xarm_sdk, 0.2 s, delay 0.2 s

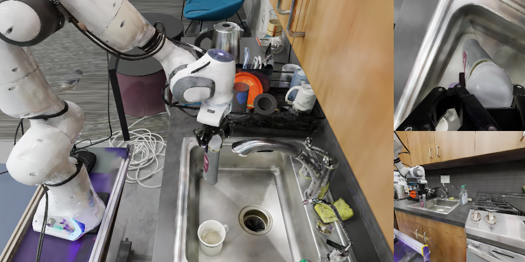R 418 170 90, -3 2 -100, 89 46 -2, 50. Camera 394 -527 794, -3 74 -67, 100 4 0
arm.set_servo_cartesian([418.5, 169.5, 90.4, -178.8, -1.8, 117.1])
arm.set_gripper_position(473)

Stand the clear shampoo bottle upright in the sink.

arm.set_servo_cartesian([426.0, 169.1, 89.9, -179.7, -0.4, 116.1])
arm.set_gripper_position(87)
